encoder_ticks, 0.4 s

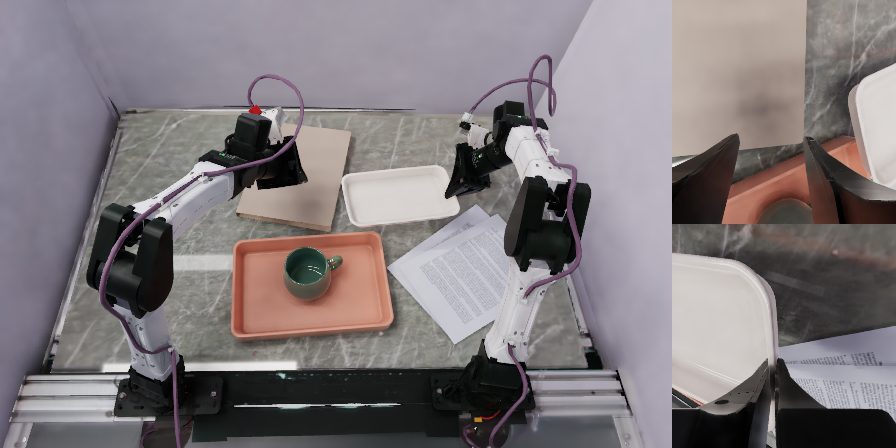R joints -8 122 102 -58 -31 -9, 429 -286 104, 25 48 -84, 13 -88 -46, 6. L joints -24 106 80 -17 8 -26, 437 75 146, 61 -42 -67, -17 -90 41, 54. Camera -190 6 966, 52 -3 -85, -2 -100 2
1955,3436,3207,1386,1700,1941,6,1781,3255,2961,1858,2143,1749,54

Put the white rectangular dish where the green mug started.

1955,3436,3207,1386,1700,1941,0,1688,3229,3012,1762,2023,1575,50
